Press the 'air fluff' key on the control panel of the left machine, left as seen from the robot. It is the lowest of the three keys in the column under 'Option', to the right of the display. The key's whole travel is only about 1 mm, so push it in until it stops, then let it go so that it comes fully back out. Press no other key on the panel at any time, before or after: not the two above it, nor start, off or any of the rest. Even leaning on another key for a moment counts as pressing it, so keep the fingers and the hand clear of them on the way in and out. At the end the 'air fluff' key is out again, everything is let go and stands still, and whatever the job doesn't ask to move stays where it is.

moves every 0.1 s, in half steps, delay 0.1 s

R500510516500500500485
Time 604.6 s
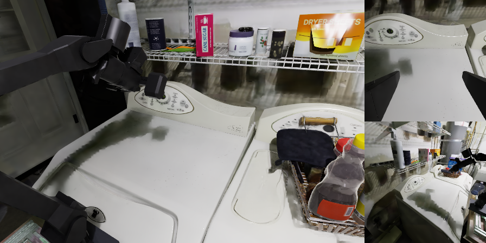C531 R473557390538565566586502448087

R502522534500500500485
R502538559500500500483
R502546573502500498491
R501554585502500498479
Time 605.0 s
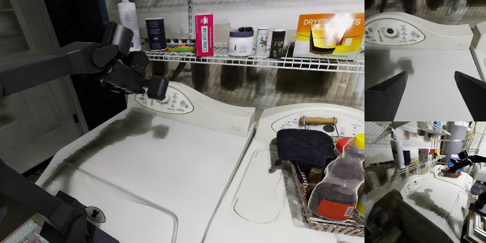C531 R473564401538564566586502449049

R500560591502500500494
R500560595502500500478
R498560594502500500494
R498558594502500498478
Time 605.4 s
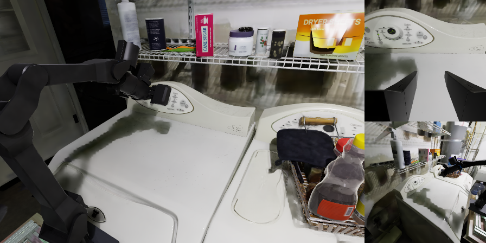C531 R473576417538564567586502449029

R500558593502500498494
R502558593502500498478
R502558595502500500494
R506558595
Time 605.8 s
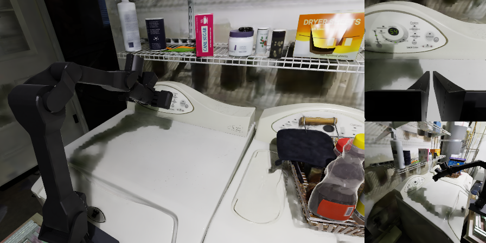C531 R473589435538563567586502450002

R506558595
R511554588
R515548582502500498500
R517540568
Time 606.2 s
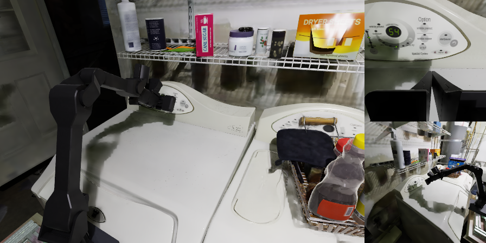C531 R474601453538563567586502450000

R518532558
R517524544
R515516534
R510510519
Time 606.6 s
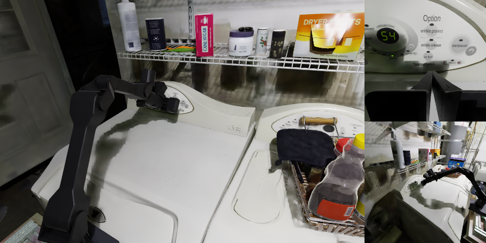C531 R477609464538563568586502449000

R507504513
R504502504
hold
hold
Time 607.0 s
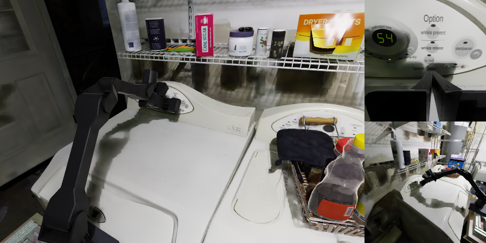C531 R478609466538563568586502449000

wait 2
R503500506
R505502513
R508506519
R510510521
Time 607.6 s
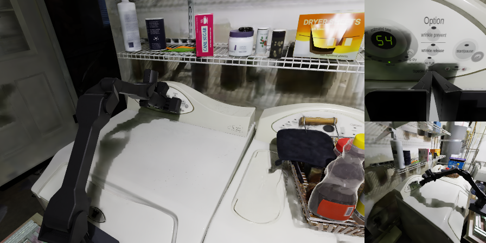C531 R479610468538563568586502449000

R510508519
R508510517
R506508515
R507506511
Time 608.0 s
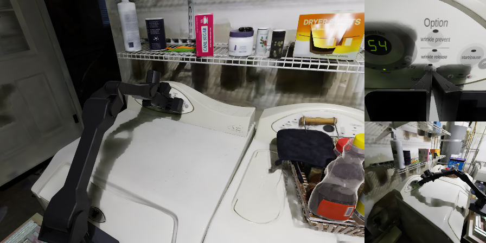C531 R481612472539563568586502449000

R505504509
R503504506
R504504504
R502504504
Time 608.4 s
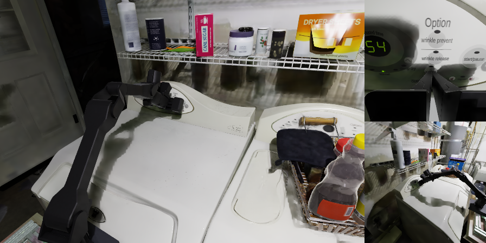C531 R481612472538564567586501449000

R502502504
R502504502
R504502502
R502504504
R502504504
R504504502
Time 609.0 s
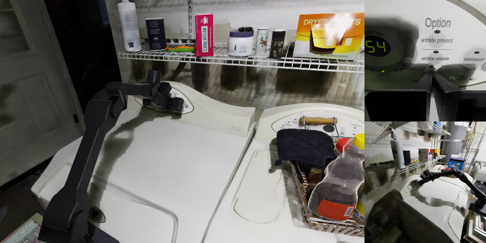C531 R481612472539564566586501449000

R504502502
R502504502
R502504502
R502504504
R502506504
R504504502
R504502502
R502504504
R502502504
R497498494
R492492485
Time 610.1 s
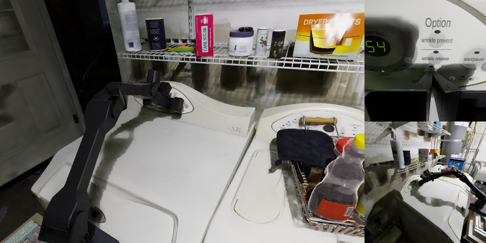C531 R481612472539564567586501449000

R483484470502500498517
R474472459502500500517
R471462451502500500540
R470458444500500500523
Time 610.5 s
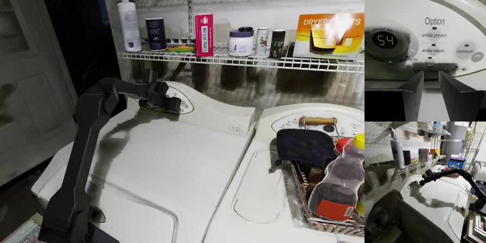C531 R477607465538562568586502450029

R470458446500500500540
R473460451500500500522
R478468461500500500530
R483474470500500500514
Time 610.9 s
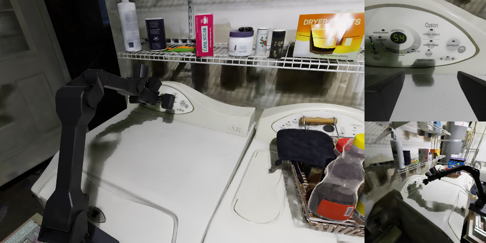C531 R471598455538562568587502450077

R490486483500500500509
R495490489
R498496496
hold
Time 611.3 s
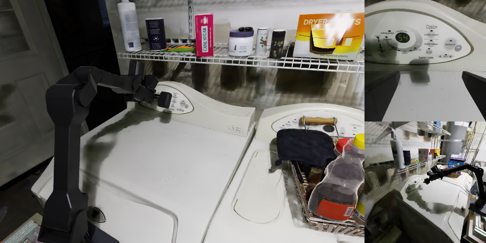C531 R470596453538562569587502450086

hold
hold
hold
hold
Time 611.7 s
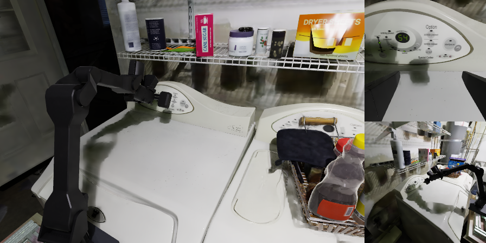C531 R470596453538562568587502450086

hold
hold
hold
hold
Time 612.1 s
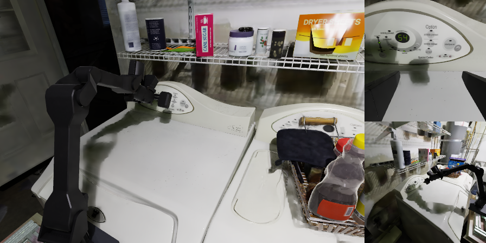C531 R470596453538562568587502450086

hold
hold
hold
hold
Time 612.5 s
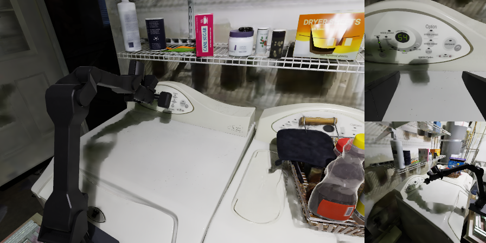C531 R470596453538562568587502450086

done
